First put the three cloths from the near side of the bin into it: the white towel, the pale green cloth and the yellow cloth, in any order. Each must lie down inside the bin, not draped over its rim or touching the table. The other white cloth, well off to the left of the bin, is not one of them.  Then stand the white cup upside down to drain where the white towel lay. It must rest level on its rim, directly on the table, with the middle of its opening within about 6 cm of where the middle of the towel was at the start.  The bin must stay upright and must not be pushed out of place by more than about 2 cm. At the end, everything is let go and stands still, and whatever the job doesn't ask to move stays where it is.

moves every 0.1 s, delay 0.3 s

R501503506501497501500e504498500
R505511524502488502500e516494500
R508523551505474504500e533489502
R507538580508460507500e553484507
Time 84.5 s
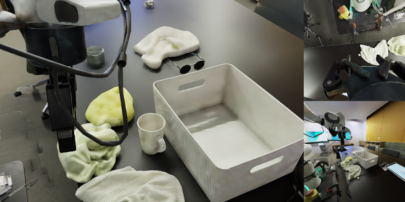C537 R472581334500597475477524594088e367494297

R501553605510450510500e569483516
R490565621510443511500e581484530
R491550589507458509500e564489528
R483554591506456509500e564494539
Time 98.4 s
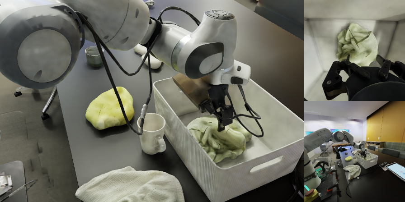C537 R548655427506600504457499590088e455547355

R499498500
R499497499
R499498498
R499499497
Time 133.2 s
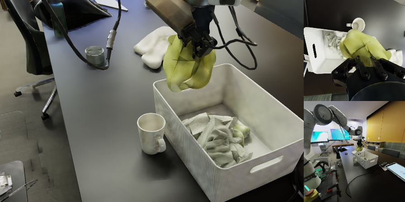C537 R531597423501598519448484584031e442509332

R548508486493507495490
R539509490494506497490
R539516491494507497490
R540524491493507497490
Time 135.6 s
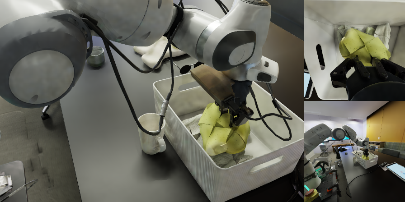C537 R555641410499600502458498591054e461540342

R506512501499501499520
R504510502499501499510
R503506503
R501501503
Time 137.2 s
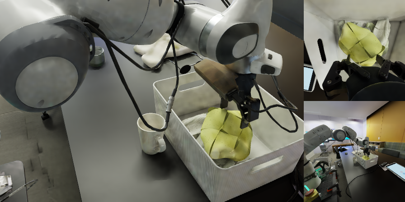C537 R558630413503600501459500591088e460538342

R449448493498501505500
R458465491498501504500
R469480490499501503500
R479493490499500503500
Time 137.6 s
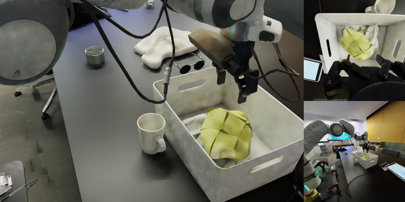C537 R552615414503600501459500591088e456529340

R484501490499500503500
R488503492500501503500
R489501493
R492499493
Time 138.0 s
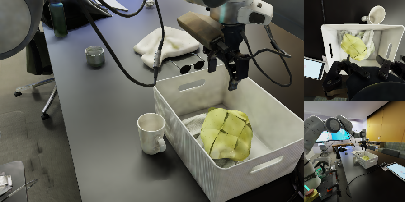C537 R546610414502600500459501591088e452523339

R495497494
R498498496
hold
hold
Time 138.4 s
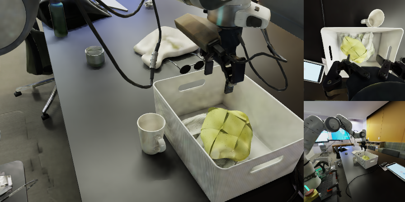C537 R544610412500600500460500591088e451521338

R502502503
R502502503
R502501503
R502501502
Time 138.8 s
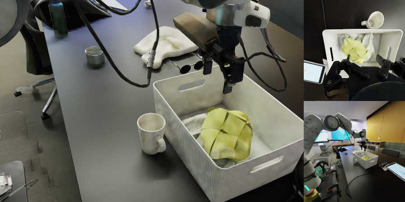C537 R543610412500600500460500592088e451520338

R502501502
R501501502
R501501502
R501501502
R487503503501500497500
R472505504502502494500
R457506502502504492500
R459502496500505494500
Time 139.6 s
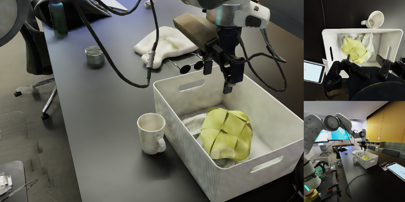C537 R543610413502600501459499591088e449518337

R454498491500506492500
R454497488500507490500
R450499488500508489500
R458499487499506491500
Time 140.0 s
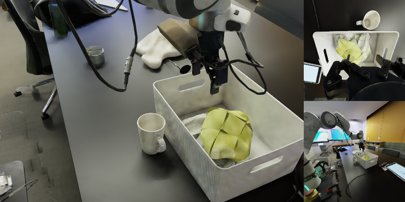C537 R534613417506600505461498592088e444513337

R456500488500506491500
R456500489501507490500
R452501490501508489500
R461500490501506491500
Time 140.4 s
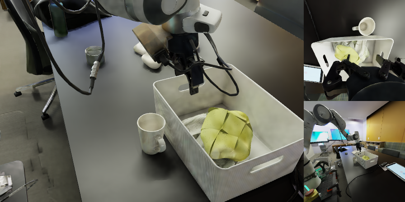C537 R522614417516599506466500594088e434505334

R461505491501506490500
R462510492502507488500
R459516493503508487500
R462526495504509487500
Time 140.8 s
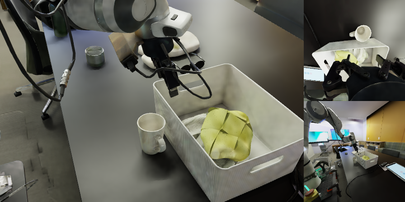C537 R512616418524597506470501596088e428501333

R468533495504509487500
R477534496504508487500
R486526497504506490500
R493525501503505492500
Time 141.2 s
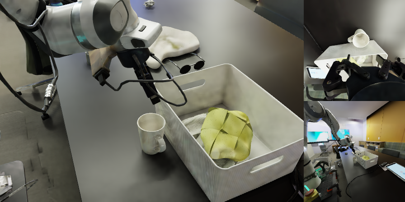C537 R502624417537593506478502597088e424499334

R499523503503505494500
R502523504503504494500
R503521505503503495500
R504518506502503495500
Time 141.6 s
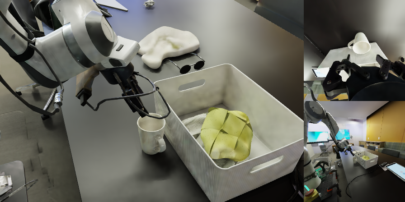C537 R498632416545589506483502599088e423500337

R504515507502502496500
R505512509502502496500
R505511510502501496500
R505511509502501496500
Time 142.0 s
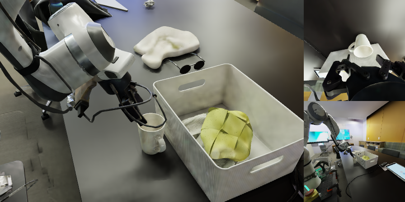C537 R497638414548587505486501599088e424503340

R504511509502501496500
R504509509502501496500
R504506509502500497500
R504503509
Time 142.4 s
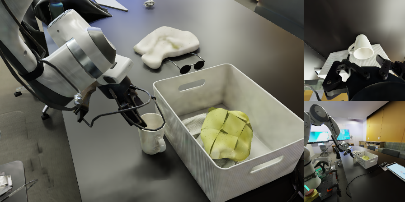C537 R497641415550586505488501599088e424504343

R504501508
R504501508
R503501508
R503502507
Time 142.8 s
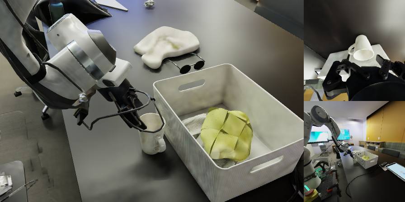C537 R498641415551586506488501599088e424505344

R502502505
R501502503
hold
hold
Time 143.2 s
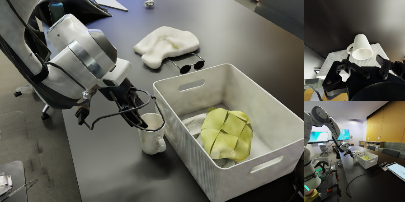C537 R498642417552585507487500599088e424505344

hold
hold
hold
hold
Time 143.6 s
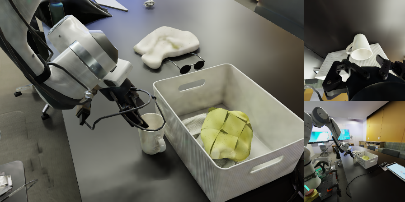C537 R499642417553585507487500599088e425506345

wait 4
R505505500
R509510501
R510512501
R510515503
R510516504
R509516504
R508512504
R508511504
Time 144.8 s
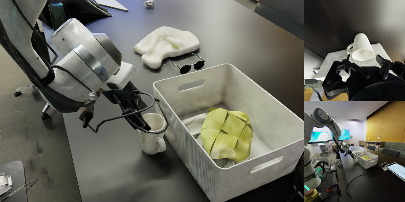C537 R501645417553585507487500599088e426507347

R508510504
R508511504
R508512503
R507510503
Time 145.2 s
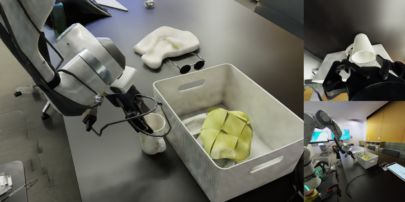C537 R502648417553585507487500599088e428510349

R505508502
R504505502
R503504502
R503503502
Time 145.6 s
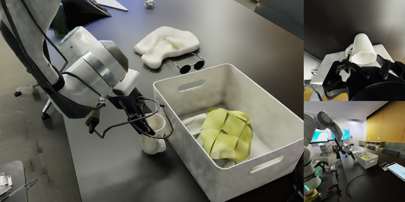C537 R504649417553585506487500599088e428511350

R503503502
R503503501
R502503501
R501502500
hold
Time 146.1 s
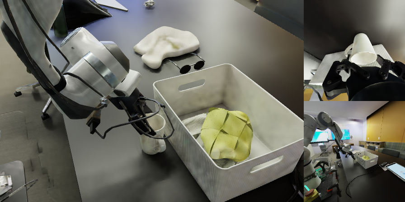C537 R504650418553585507487500599088e429512350

hold
R498499501
R498499501
hold
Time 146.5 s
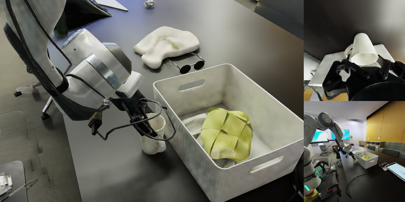C537 R505651418552585507487500599088e429512351

hold
hold
hold
R500499499499501500460
R500499499499501500460
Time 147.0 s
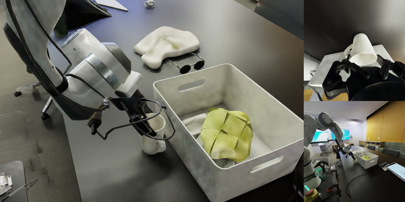C537 R504651418552585507487500599088e430512351

R500499499499501500460
R500499499499500500460
R500499499499500500460
R500499499499500500460
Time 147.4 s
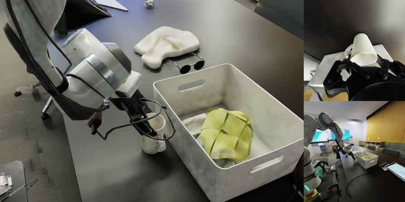C537 R504651418552585507487499599083e430512350

hold
hold
hold
hold
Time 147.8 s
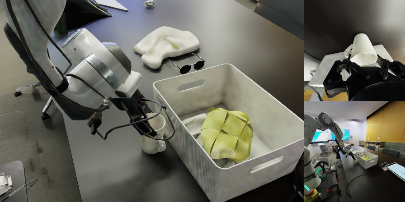C537 R504651418552585507488499599083e430512350

R491489493497497501490
R482478487495495503490
R477476481490491506490
R476475477487487507490
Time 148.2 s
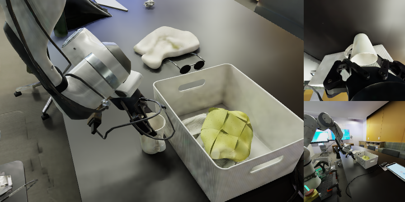C537 R504651418552585506487500599083e429511350

R478476474485484509490
R479479473484482509490
R482483474484482510490
R483486475484482509490
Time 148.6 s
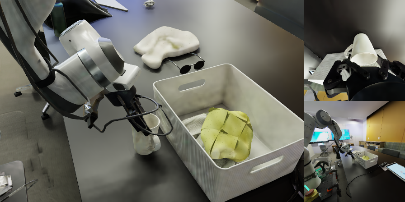C537 R498647415545589501476511597083e428508345

R487489478484482509490
R489491481484482509490
R492493484484482509490
R495493486483482509490
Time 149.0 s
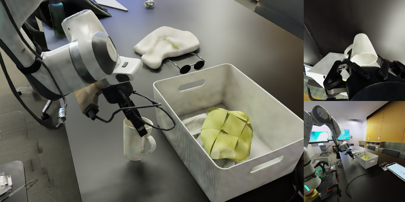C537 R493645408534594492455524586083e428505340

R498494488483482509490
R501495491484483509490
R503498493484483509490
R504502495484483509490
